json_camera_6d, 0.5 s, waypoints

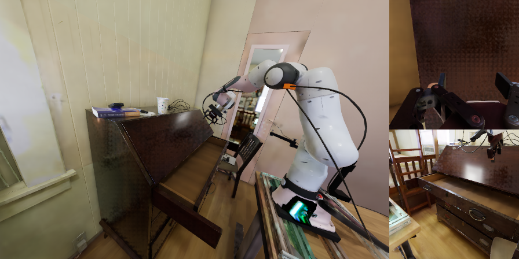R 114 -74 1057, -58 67 46, -69 -70 16, 78. Camera 438, 16 -93 -32
{"arm": {"position": [0.114, -0.074, 1.057], "rotation": [-0.436, 0.227, -0.871, -0.691, -0.705, 0.162], "gripper": 0.078}}

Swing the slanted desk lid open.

{"arm": {"position": [0.040, -0.130, 1.063], "rotation": [-0.428, 0.224, -0.876, -0.699, -0.696, 0.164], "gripper": 0.086}}
